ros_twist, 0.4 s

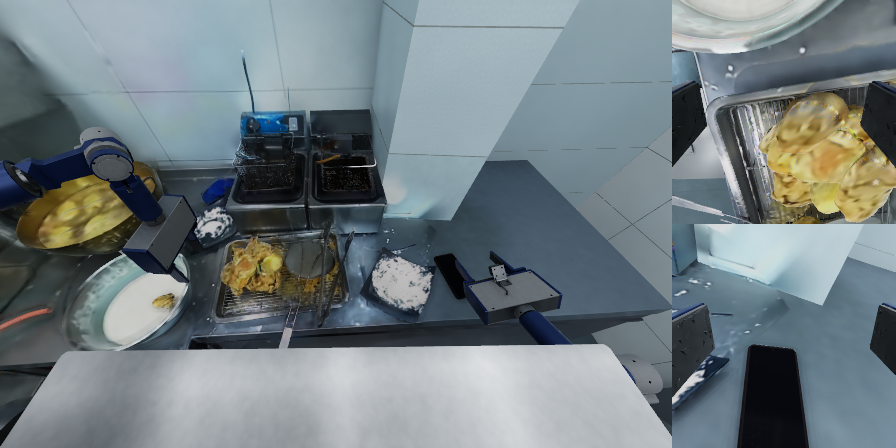R 440 -391 158, 92 2 -39, 13 -96 26, 86. L 428 379 190, -1 7 -100, 100 -4 -1, 85. Base. Head 0 50. Camera 118 1 713, 64 -1 -77, -1 -100 0

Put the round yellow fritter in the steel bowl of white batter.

right_twist: {linear: {x: 0.000, y: 0.000, z: 0.000}, angular: {x: 0.00, y: 0.00, z: 0.00}}
right_gripper: {position: 0.086}
left_twist: {linear: {x: 0.095, y: -0.238, z: -0.003}, angular: {x: 0.16, y: 0.00, z: 0.19}}
left_gripper: {position: 0.086}
cmd_vel: {linear: {x: 0.000, y: 0.000}, angular: {z: 0.000}}
head: {pan: 0.00, tilt: 0.00}
